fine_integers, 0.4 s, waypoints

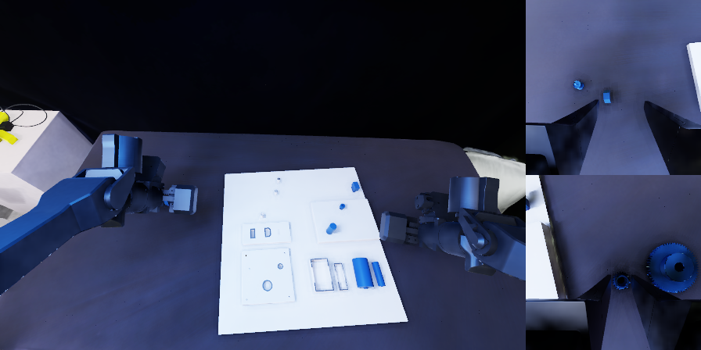R 369 -324 26, 40 -9 -91, -21 -98 0, 23. L 436 267 63, 46 1 -89, -4 -100 -3, 52. Camera 186 22 548, 55 2 -84, 1 -100 -1
36911,-32352,2570,30113,-3123,6471,2303,43647,26666,6260,-30278,781,-7450,5216

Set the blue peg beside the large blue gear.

36755,-31380,4628,30219,-2695,6466,3480,43645,26672,6249,-30271,784,-7453,5182
